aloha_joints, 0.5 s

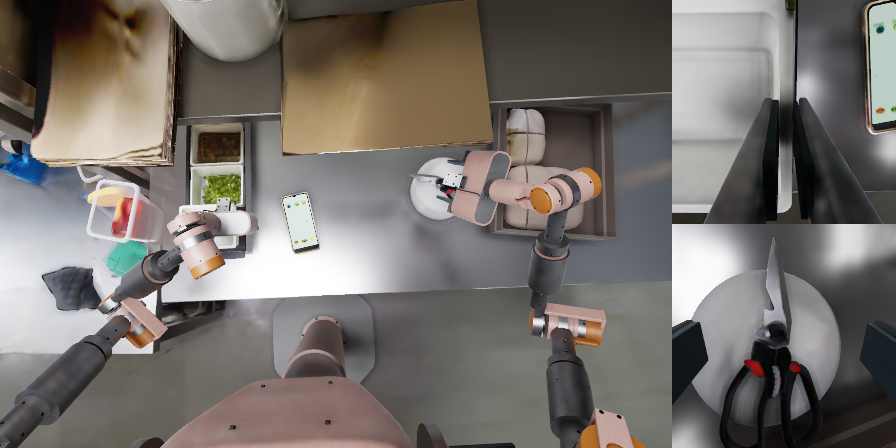R joints 127 -66 -94 -99 41 109 -58, 490 -346 163, 36 24 -90, 91 -31 28, 78. L joints -117 -93 146 -112 -18 125 -64, 411 160 151, 13 0 -99, 0 -100 0, 6. Camera 275 -73 1030, 14 -1 -99, -5 -100 0
[-2.049, -1.632, 2.542, -1.958, -0.308, 2.181, -1.125, 0.08, 2.212, -1.148, -1.648, -1.736, 0.721, 1.905, -1.007, 1.00]

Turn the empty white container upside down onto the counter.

[-2.108, -1.666, 2.551, -1.972, -0.365, 2.230, -1.190, 0.00, 2.212, -1.148, -1.648, -1.736, 0.721, 1.905, -1.007, 1.00]
